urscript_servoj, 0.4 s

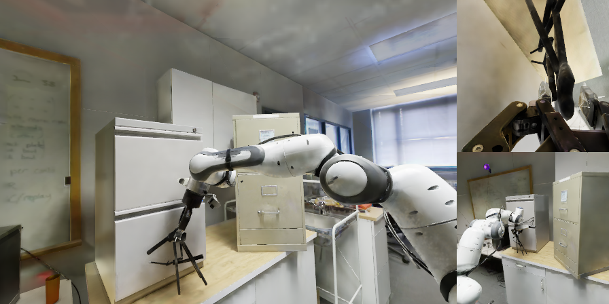R joints 6 29 13 -73 12 117 -53, 724 267 411, 17 38 -91, -91 42 0, 32. Camera 38 527 682, 80 -60 5, -59 -80 -4
servoj([0.0962, 0.5060, 0.2315, -1.2721, 0.2162, 2.0336, -0.9255])
rq_move(156)

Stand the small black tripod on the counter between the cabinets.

servoj([-0.0771, 0.4644, 0.2214, -1.2703, 0.2691, 1.9299, -1.1079])
rq_move(255)
